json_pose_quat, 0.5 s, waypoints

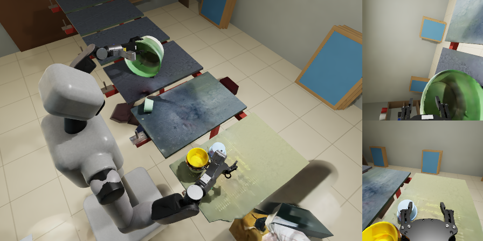R 466 -316 150, 93 25 -28, 26 -97 -1, 70. L 482 488 252, 95 14 -27, -23 -23 -94, 59. Camera 64 -540 992, 33 49 -81, 83 -56 1
{"right": {"position": [0.466, -0.316, 0.150], "rotation": [0.082, -0.794, -0.103, -0.594], "gripper": 0.070}, "left": {"position": [0.482, 0.488, 0.252], "rotation": [0.417, -0.652, 0.458, -0.437], "gripper": 0.059}}

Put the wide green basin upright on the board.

{"left": {"position": [0.498, 0.528, 0.244], "rotation": [0.426, -0.644, 0.499, -0.393], "gripper": 0.032}}
